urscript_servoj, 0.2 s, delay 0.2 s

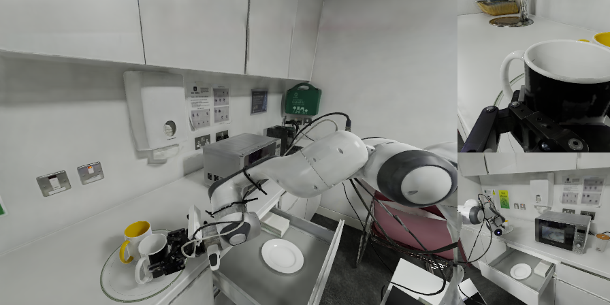R joints 34 41 7 -89 138 147 27, 629 580 67, 46 86 -23, 88 -47 2, 80. Camera 144 662 548, 74 -59 -32, -62 -78 0
servoj([0.5970, 0.7169, 0.1135, -1.5619, 2.4080, 2.5733, 0.4682])
rq_move(22)

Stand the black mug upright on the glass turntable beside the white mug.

servoj([0.5945, 0.7682, 0.1087, -1.5327, 2.4365, 2.5276, 0.4335])
rq_move(138)
